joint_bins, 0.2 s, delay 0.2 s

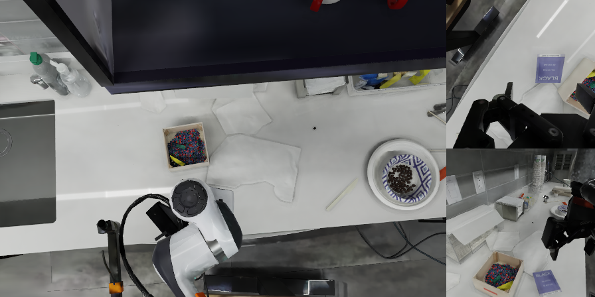R joints 16 -12 20 -132 5 121 79, 384 288 195, 0 0 -100, 73 69 0, 88. Camera 346 223 1296, 18 1 -98, 4 -100 0

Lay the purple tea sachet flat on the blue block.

done
